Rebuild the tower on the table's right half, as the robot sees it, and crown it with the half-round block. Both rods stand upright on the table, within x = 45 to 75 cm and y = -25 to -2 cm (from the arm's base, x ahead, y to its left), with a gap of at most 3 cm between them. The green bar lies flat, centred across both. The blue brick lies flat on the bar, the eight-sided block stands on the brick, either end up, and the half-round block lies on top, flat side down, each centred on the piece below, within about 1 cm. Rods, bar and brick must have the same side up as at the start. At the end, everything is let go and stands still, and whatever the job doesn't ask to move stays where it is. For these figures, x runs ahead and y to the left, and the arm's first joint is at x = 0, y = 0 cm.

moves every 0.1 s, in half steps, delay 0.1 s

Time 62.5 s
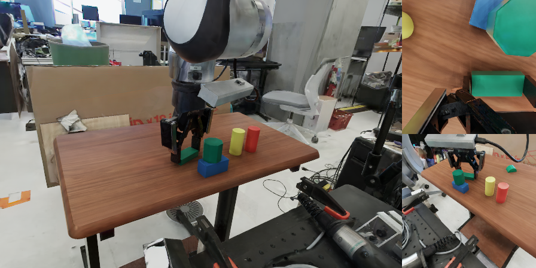C523 R497570373501600500442501418061e554422317

R498502500498500500460
R498502499498498500460
R498502499498498500460
hold
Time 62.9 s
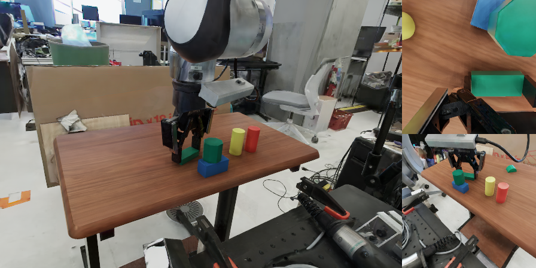C523 R497570374501600500442500418060e555422317

R496502499
R496502499
R496502499
R496478501
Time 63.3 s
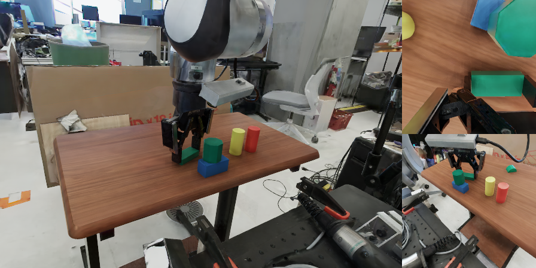C523 R497570373501600499443500418060e555421317

R498454500
R522418513502514500490
R547388524502526500490
R571390533504532499490
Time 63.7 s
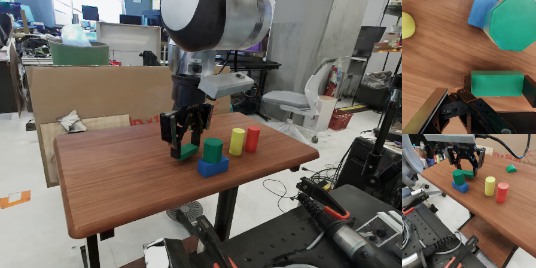C523 R497566374501600498441499420060e557420315

R587404531504534499490
R592426526504532499490
R596450523504532499490
R598466524504532499490
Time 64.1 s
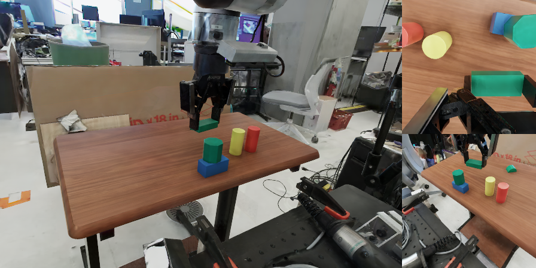C523 R508553380500600498429499429060e563413309

R599474526502534500490
R595484527502534500490
R586490525502530500490
R573494522504526499490
